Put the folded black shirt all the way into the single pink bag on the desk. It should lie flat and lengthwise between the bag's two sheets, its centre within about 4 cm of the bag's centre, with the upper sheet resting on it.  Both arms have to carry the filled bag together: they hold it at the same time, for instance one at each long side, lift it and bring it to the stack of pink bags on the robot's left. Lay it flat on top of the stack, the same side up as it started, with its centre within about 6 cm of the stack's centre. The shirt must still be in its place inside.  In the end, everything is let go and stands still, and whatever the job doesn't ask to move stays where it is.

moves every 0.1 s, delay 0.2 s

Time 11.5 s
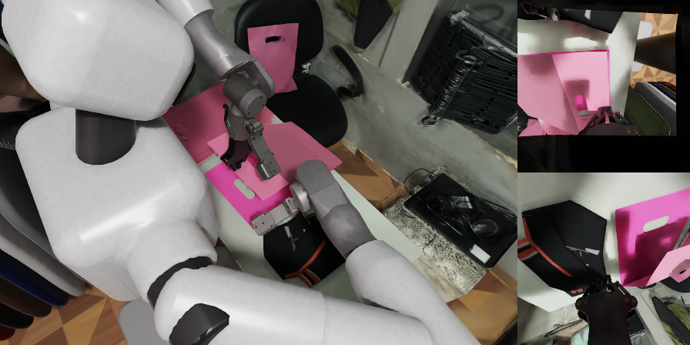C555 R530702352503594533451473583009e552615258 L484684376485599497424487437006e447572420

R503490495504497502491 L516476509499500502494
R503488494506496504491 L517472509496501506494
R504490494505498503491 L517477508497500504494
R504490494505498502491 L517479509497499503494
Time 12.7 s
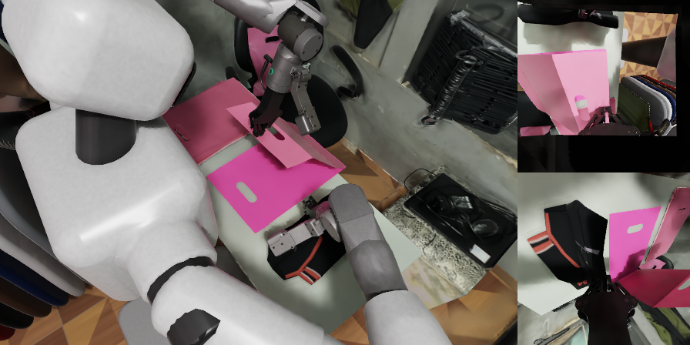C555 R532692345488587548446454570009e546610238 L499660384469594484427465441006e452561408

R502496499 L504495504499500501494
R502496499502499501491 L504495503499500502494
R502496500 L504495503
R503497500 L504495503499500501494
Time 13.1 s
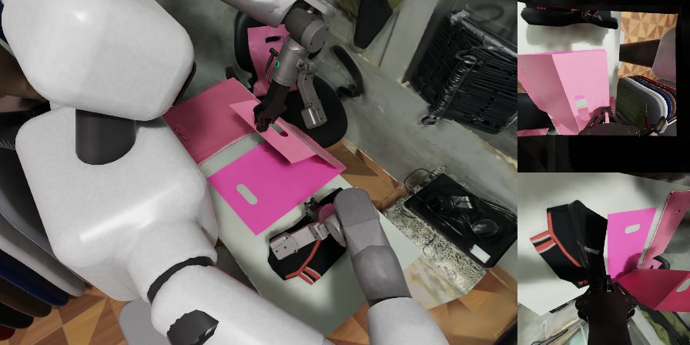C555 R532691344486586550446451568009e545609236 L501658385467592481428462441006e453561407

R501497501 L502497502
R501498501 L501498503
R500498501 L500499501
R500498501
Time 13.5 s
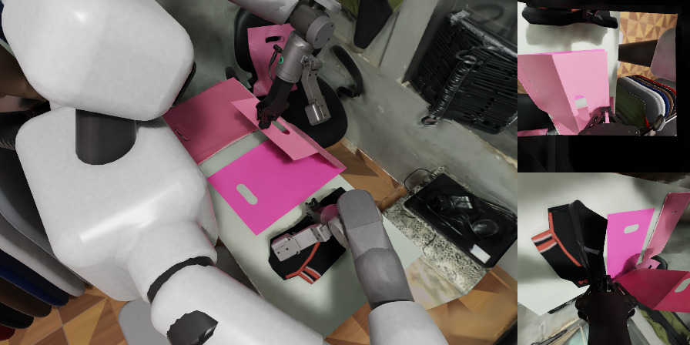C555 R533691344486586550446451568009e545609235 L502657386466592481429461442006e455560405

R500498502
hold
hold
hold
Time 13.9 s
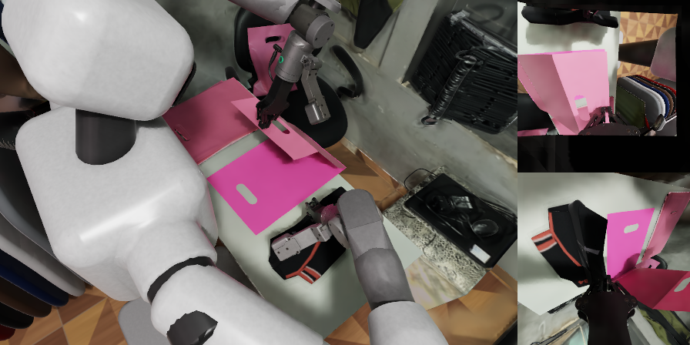C555 R533690344486585550446451568009e545609236 L502657386466592481429461442006e455560405

hold
R492500513504500502491
R483500525506500505491
R482502523505499505491
R482503524505499504491
R481503527506500505491
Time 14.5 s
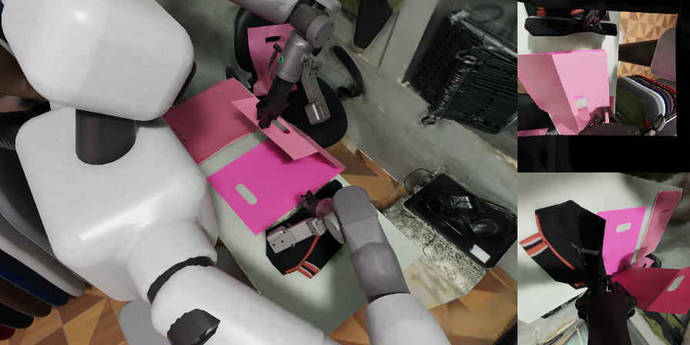C555 R528690352482581556448444564009e547611239 L502657386466592481429461442006e455560405

R482503524505500505491
R483505524505499505491
R482505528506499505491
R485506524505500504491
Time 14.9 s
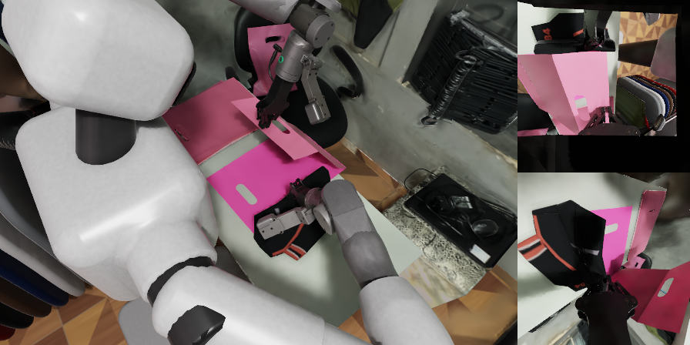C555 R521690363476575562451435559009e549615247 L502657386466592481429461442006e455560405

R485507524505499505491e500520517
R484509528506499505491e499523520
R486509524505500505491
R487511524504499505491
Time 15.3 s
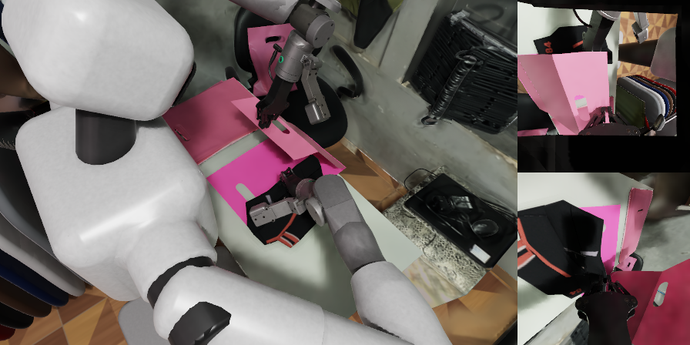C555 R515692374471567568455428552009e550622255 L502657386466592481429461442006e455560405

R487513528505499505491
R488511522504500504491
R489513521504500504491
R489515527506499505491
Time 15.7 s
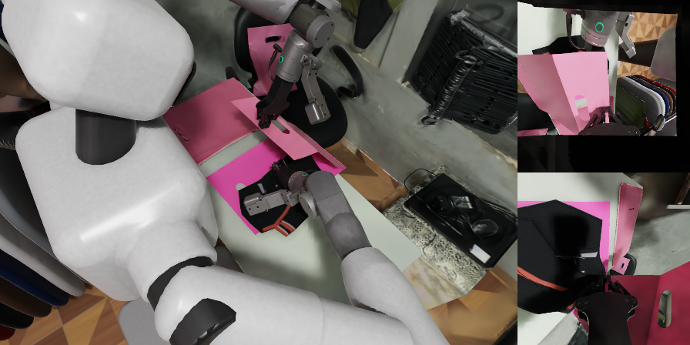C555 R510696385467561572460422547009e549629263 L502657386466592481429461442006e455560405

R491513519504499504491
R492514517503500504491
R491514521504500504491
R493512515502500503491
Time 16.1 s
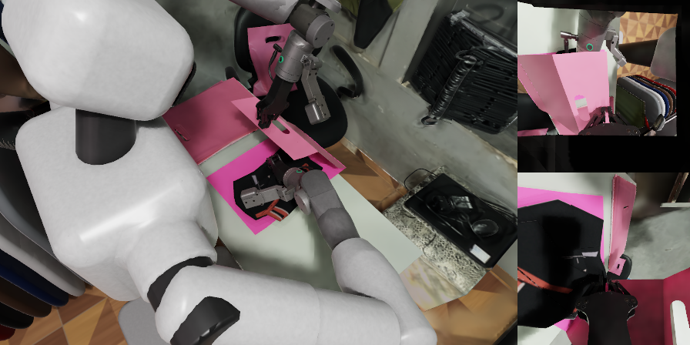C555 R507700394463553576464416541009e547634271 L502657386466592481429461442006e455560405

R495510513502499502491
R496509514502499502491
R496509513502500502491
R497507508e493510506
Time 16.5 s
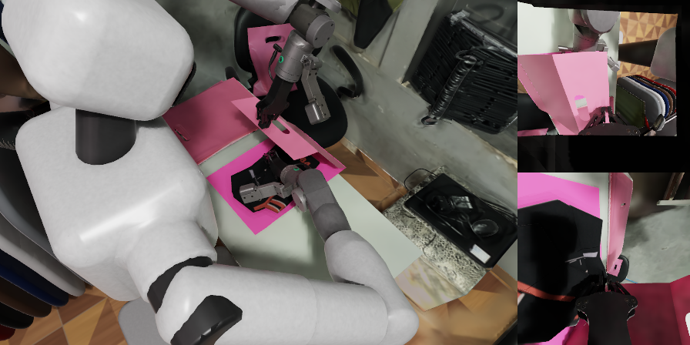C555 R504704401460548578467413537009e544639276 L502657386466592481429461442006e455560405

R498507505500500502491
R498506506
R499506506501500501491
R498505505
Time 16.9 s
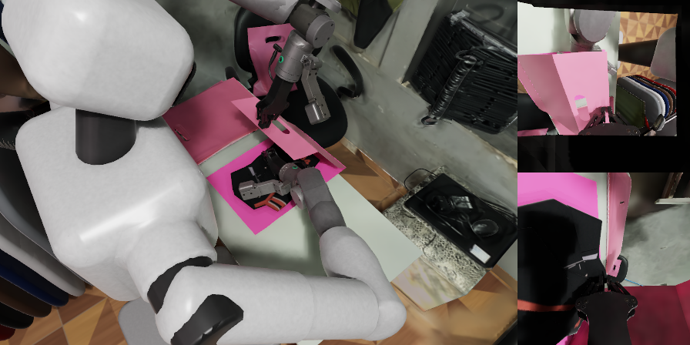C555 R504706405460546579469412536009e542641280 L502657386466592481429461442006e455560405

R498506504501500501491
R498506505
R498506503
R499504500
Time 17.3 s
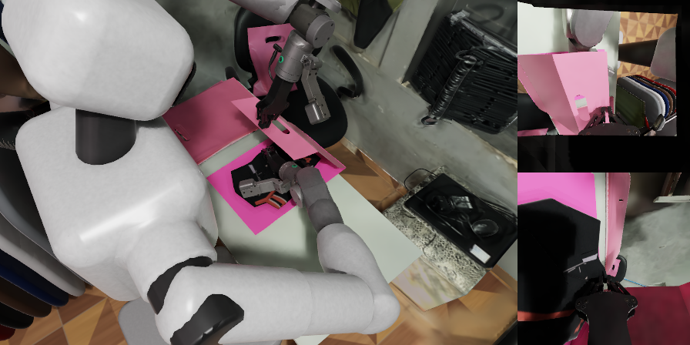C555 R504707407459544580470411534009e541642282 L502657386466592481429461442006e455560405

R499503499
R499502499
R498502498
R498502498
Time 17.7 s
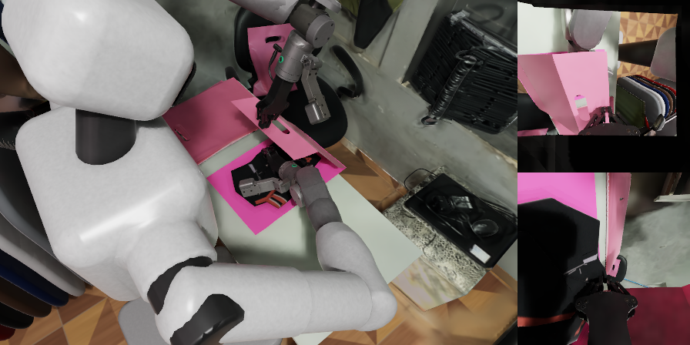C555 R504707408459544580470411534009e541643283 L502657386466592481429461442006e455560405

R499502499
hold
R500503498500500501514
R500504498499499501512
R502499491499500500509
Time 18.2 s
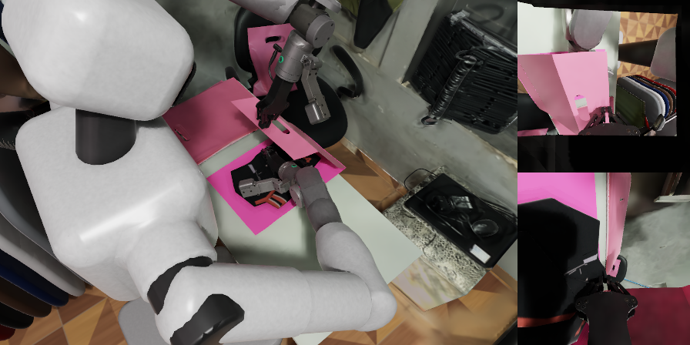C555 R503708408459544580471411534010e541643282 L502657386466592481429461442006e455560405

R504491486501502500500
R509489479501503499500
R512490474499503499500
R516493471499502498500
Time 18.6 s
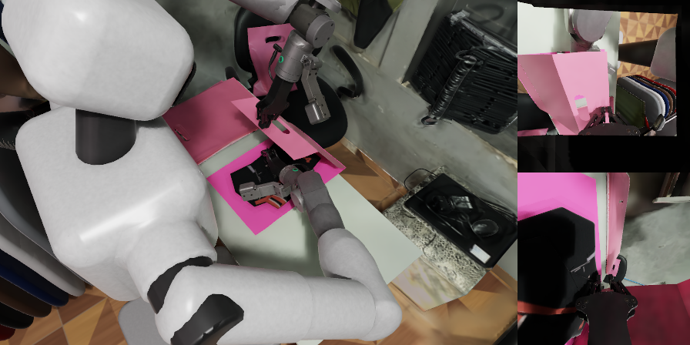C555 R505706402460544581471411534019e542641276 L502657386466592481429461442006e455560405

R520493471499503498500
R518495476499503498500
R518496476499502498500
R521497474499502497500
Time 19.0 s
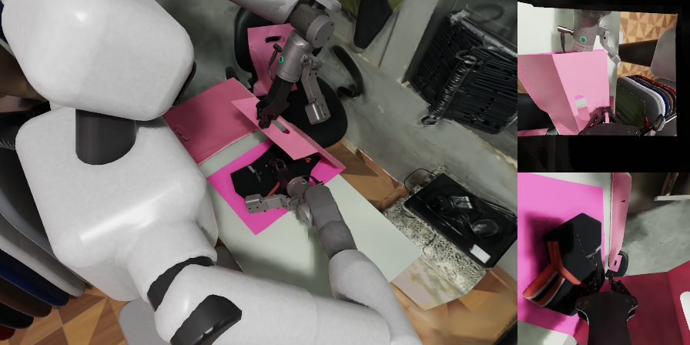C555 R511703390464546581470412537019e545637265 L502657386466592481429461442006e455560405

R522498474498502497500
R522498475499502498505
R524498474499501498505
R524499474498501498500
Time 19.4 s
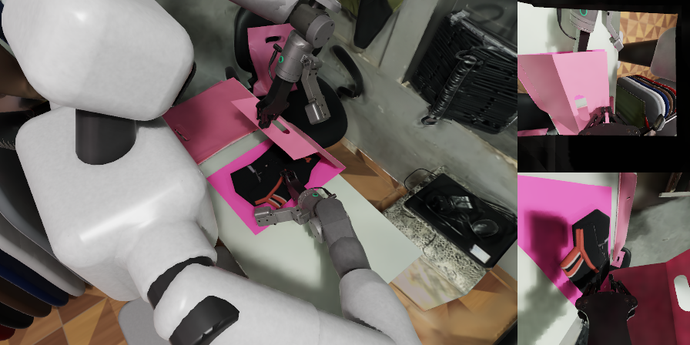C555 R520703380468549581468414539021e546633255 L502657386466592481429461442006e455560405

R525498476499502498500e496492478
R525499476e495493479
R523500478499502499500
R516500486
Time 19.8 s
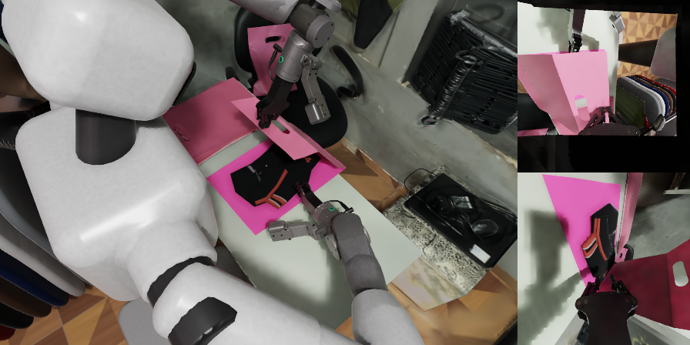C555 R529702369470550581467415541023e545629247 L502657386466592481429461442006e455560405

R513498490
R513497490500500498500
R515499489
R511498491
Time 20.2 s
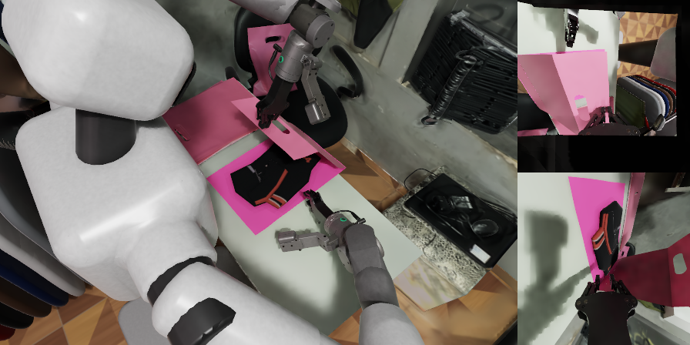C555 R535703363472552581466416543023e544626242 L502657386466592481429461442006e455560405

R509499493
R508499495
R507499495
R507499495500501499500
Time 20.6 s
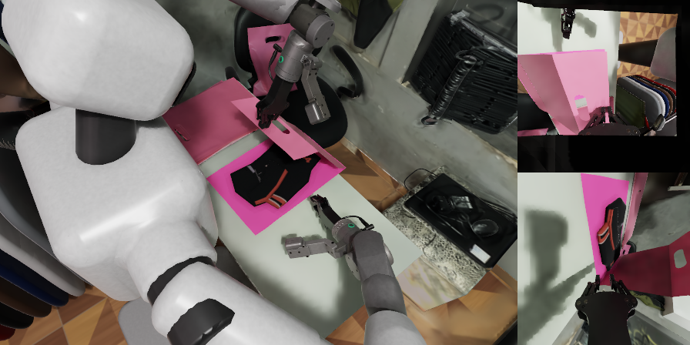C555 R538703360472552581466416543023e544625240 L502657386466592481429461442006e455560405

R507499495
R506499496
R504499498
R503499500
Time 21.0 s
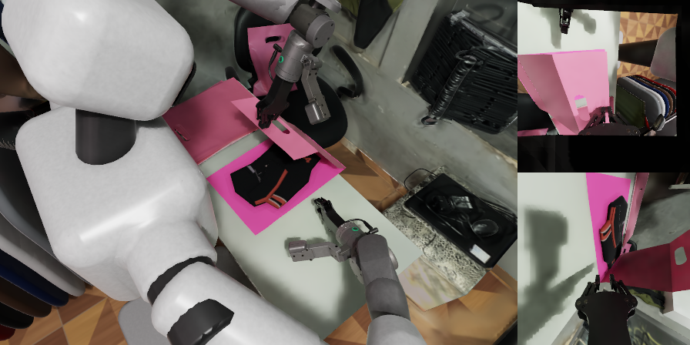C555 R540703358473553581466417543023e543624239 L502657386466592481429461442006e455560405

hold
hold
R503500502 L494513495503501497494
R506501504 L489526490506501494494
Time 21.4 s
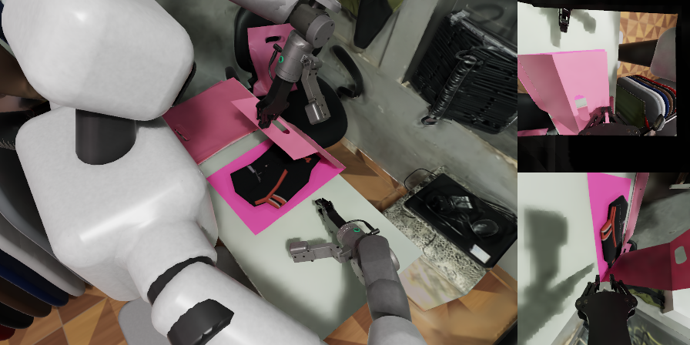C555 R541703358473553581466417543023e543624239 L502657386466592481429461442006e454560406

R505500505 L485524488505501495494
R506500505 L485525489504501494494e490514520
R506500506 L486530489505501493494e492520523
R506500505 L486526488503501495494
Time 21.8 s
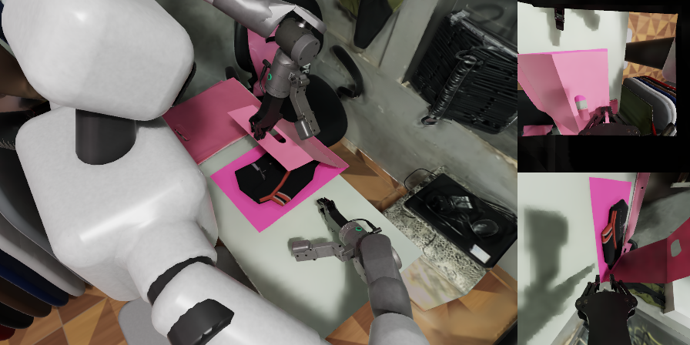C555 R543703359473553581465417543023e544625240 L498667383476596490425475439006e451562410

R505499505 L488527489503501496494
R506500506500501499500 L491532491504500495494
R505500506 L491528493503501496494
R506500505 L493529495503501496494e509509500
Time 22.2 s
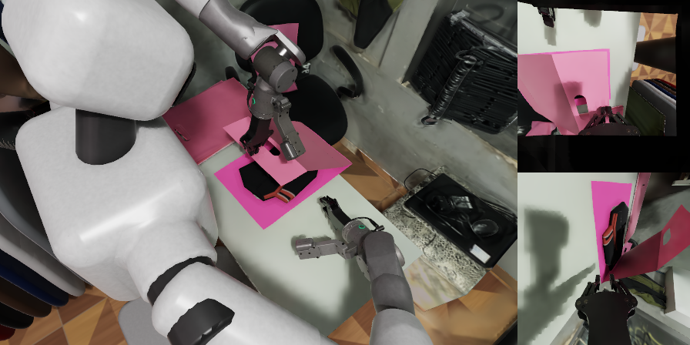C555 R545704361474553581465417543023e545625242 L495679380484599497423486437006e451569416

R508500506 L496533496503500496494e513509497
R506499505 L494528499503501498494
R506499506 L496529500503500498494
R507500506 L499533501503500497494
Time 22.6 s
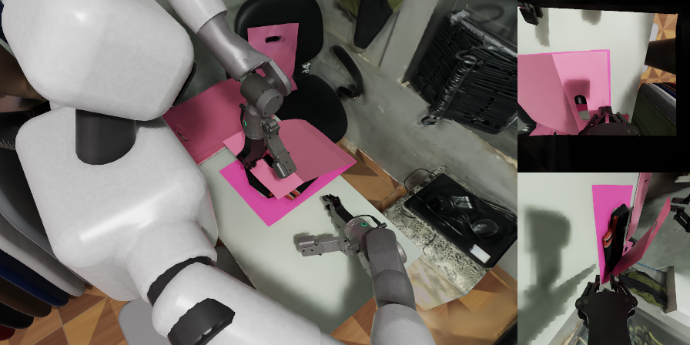C555 R547704363475553581465417544023e545626244 L493690379491600501422493437006e454575417

R505500505 L497524500
R505500505 L500520502
R505500505 L504521505501500499494
R505499505 L504520505
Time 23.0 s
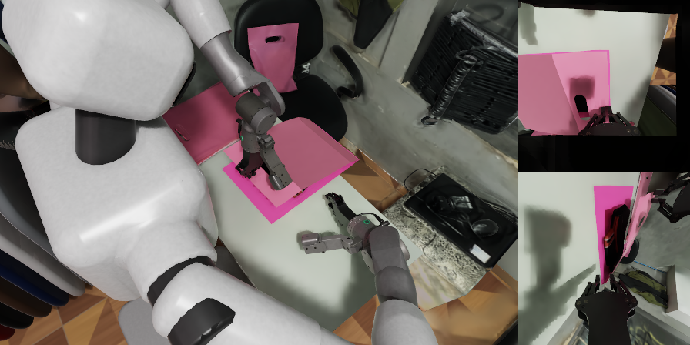C555 R549705364475553581465417544023e546627246 L494700379494600504422497437006e458581418

R503499503 L501512502
R503499503 L502510502
R503499503 L502511503
R503499504 L502510503
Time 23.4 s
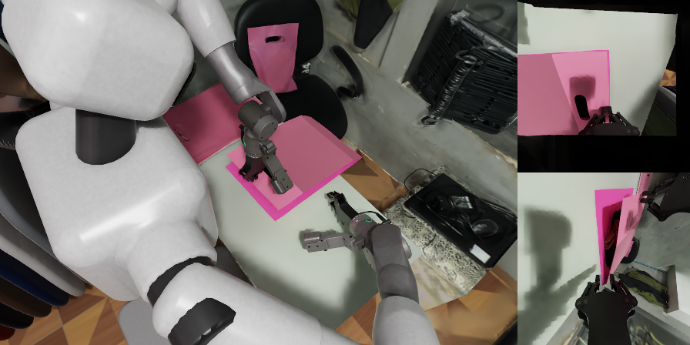C555 R550706365475553581465417544023e546627247 L496706380495600505422499437006e460585418

R503499503 L502509503e500511504
R502498503 L502508503501500499494e499512504
R502498503 L501507501
R502499503 L501507501
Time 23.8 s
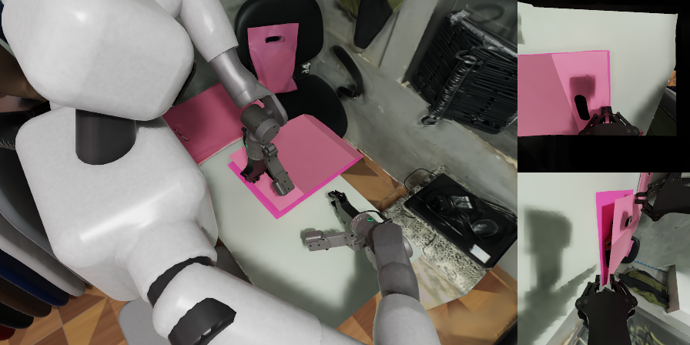C555 R551706366475553581465417544023e546628248 L497710382495600506422500437006e461588418

R502499502 L502506501
R501499502 L501504501
R501498502
R501498501
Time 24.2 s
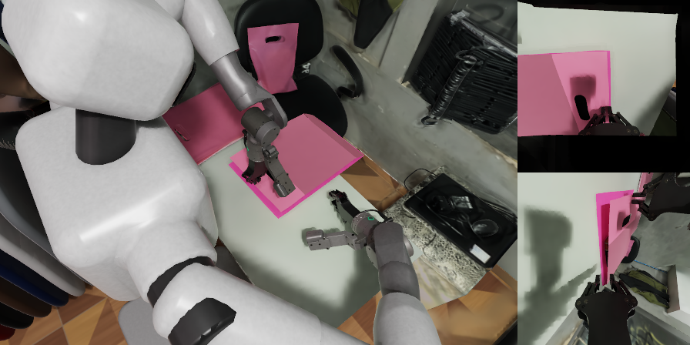C555 R552706367475553581465417544023e546628249 L497712382496600505422500437006e461590418

R501498501
hold
L499501500500500500514
L499500500500500500513
L500489503500502500510
L501479505499504499500
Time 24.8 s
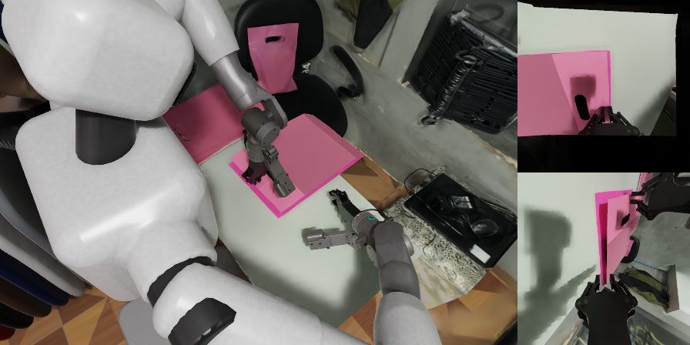C555 R552705367475553581465417544023e546628249 L497712382496600505422500437017e460589418

L505477511498508497500e483484507
L506481514498510497500e481487509
L506486516498512497500
L507490518497514497500
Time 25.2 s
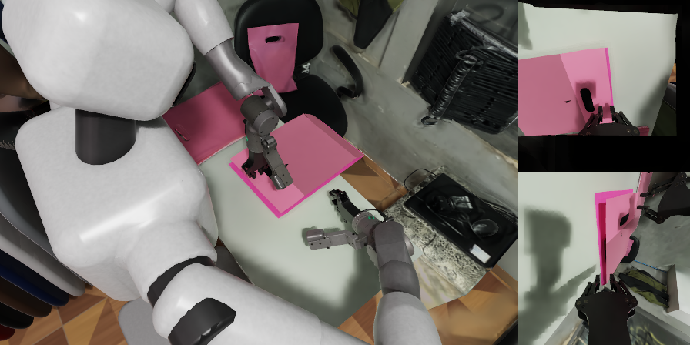C555 R552705367475553581465417544023e546628249 L499704386498600503415500447019e456584420

L506492521497515497500e478496511
L508494524497516496500e475504515
L508495520495516496500
L507495522496516496500
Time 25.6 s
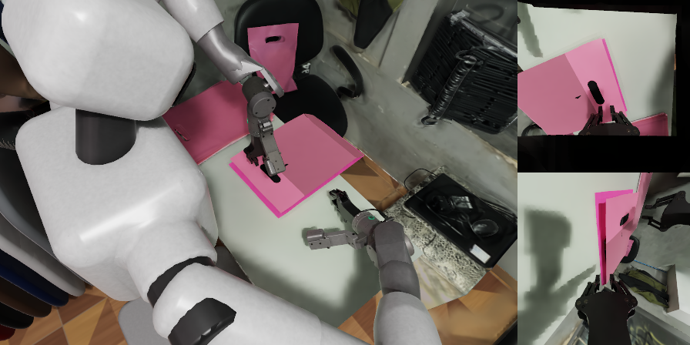C555 R552705367475553581465417544023e546628249 L502701394504600498405503469019e448581423

L509495524498516495500e477508512
L509496525498516495500e475515515
L510498521496515495500
L511499524497515495500
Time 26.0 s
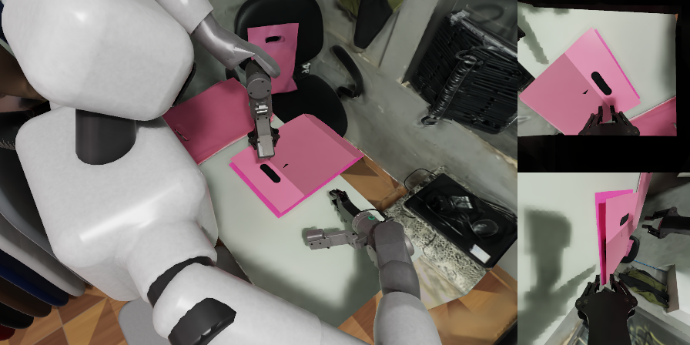C555 R552705367475553581465417544023e546628249 L505700403509599492400508495019e440583428

L511502528499515494500e483519510
L511505530500515492500e481525511
L514508528499514491500
L515509530500514491500
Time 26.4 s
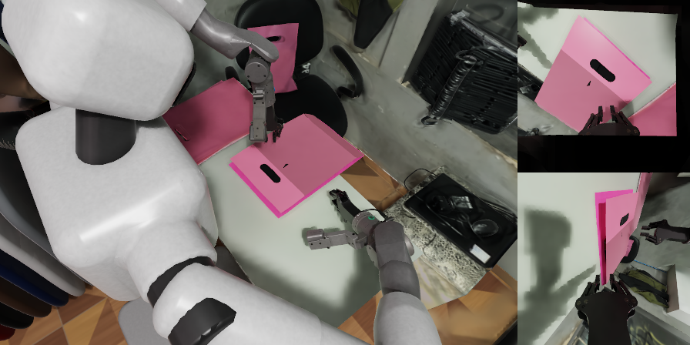C555 R552705367475553581465417544023e546628249 L510700414515598487404518520019e434589431

L508505519500507495500e491520505
L507507519501507495500e489523505
L515508523500513491500
L509506519500507494500
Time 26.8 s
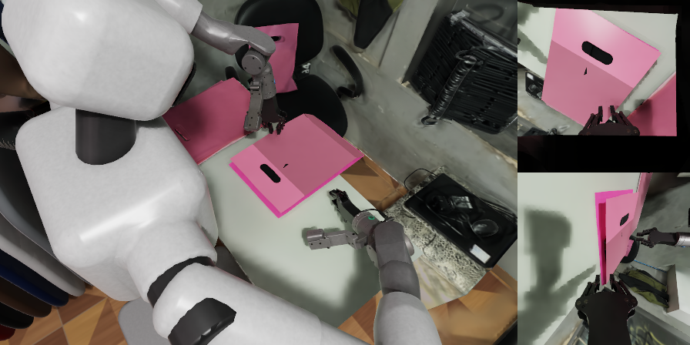C555 R552705367475553581465417544023e546628249 L514703424523596485411527537019e431595433

L509506521501507494500
L514508525501513492500
L509506520501508495500e502515500
L508506518500507495500e501516500
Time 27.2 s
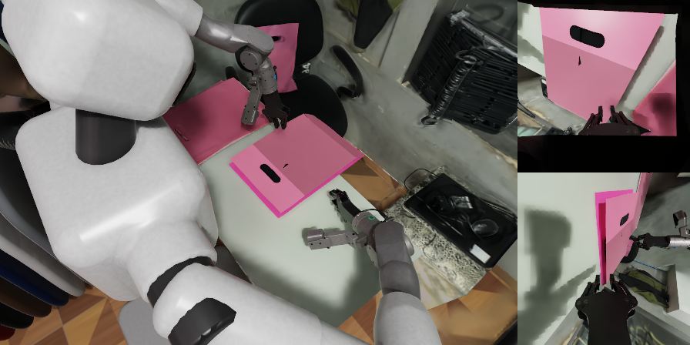C555 R552705367475553581465417544023e546628249 L519706433530593482422536552019e431601434

L511506518500509493500
L510507521501507494500
L507503510500504497500
L505502509500504497500
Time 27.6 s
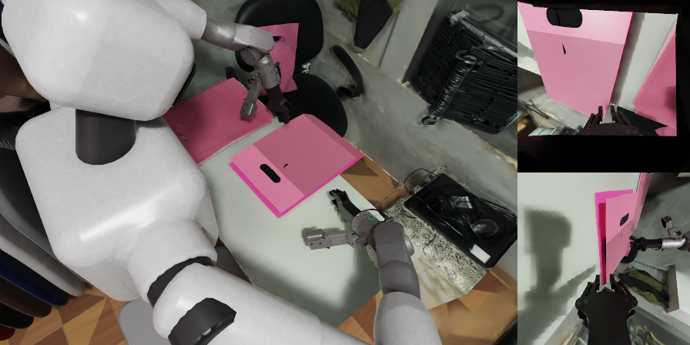C555 R552705367475553581465417544023e546628249 L523709441535591479432541561019e433606433

L507502509500505496500
L505503510500504497500
L505502508500503497500
L505502507500503498500
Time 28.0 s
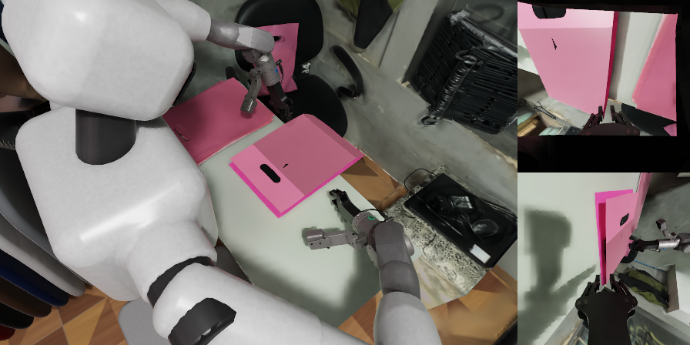C555 R552705367475553581465417544023e546628249 L524710445538590477438543566019e436608432

L504501506500503498500
L505501505500502498500
L504502506500502498500
L503501503
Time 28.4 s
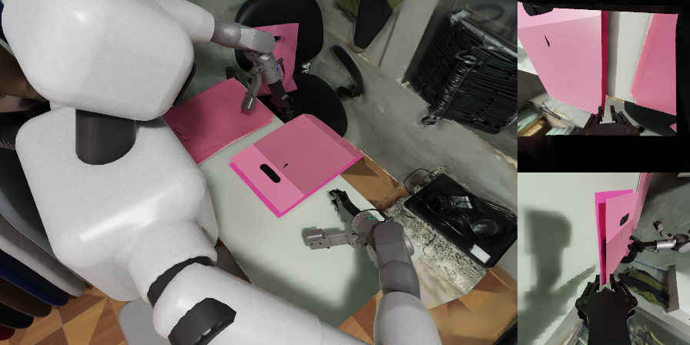C555 R552705367475553581465417544023e546628249 L526711448539589476442544568019e438610432

L501500502
hold
hold
hold
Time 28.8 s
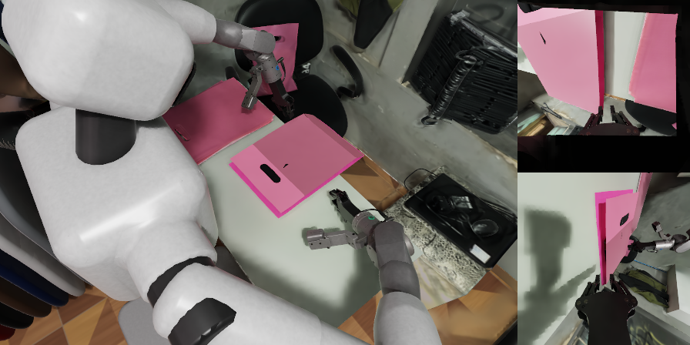C555 R552705367475553581465417544023e546628249 L526712449540588475443545569019e440612431

hold
L506506496500502499500
L511512494
L513513493500502499500
L512511494
L510507493
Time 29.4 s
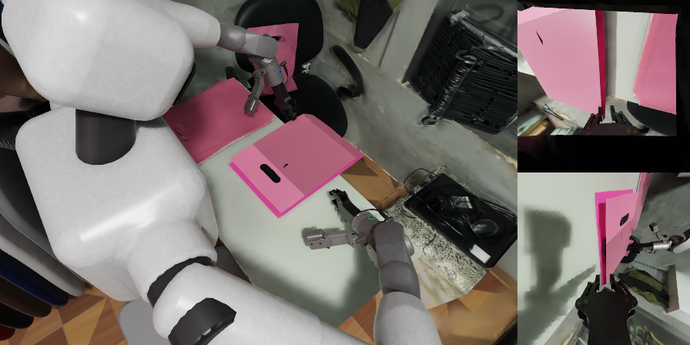C555 R552705367475553581465417544023e546628249 L530715447540588474446546570019e443614430

L508503492
L507501492
L506501492
L505500494
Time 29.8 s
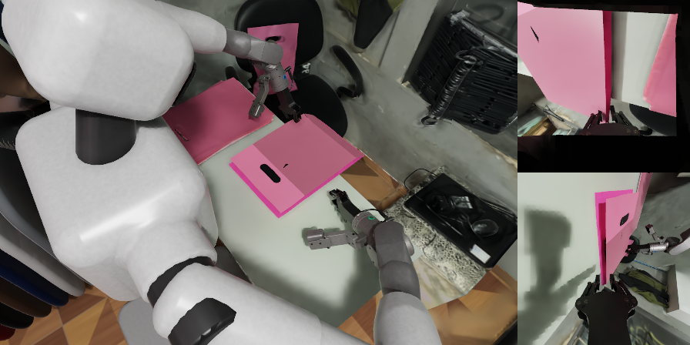C555 R552705367475553581465417544023e546628249 L533717444540588474446545571019e446616428

L504502496
L504504496
L503505496
L503504497
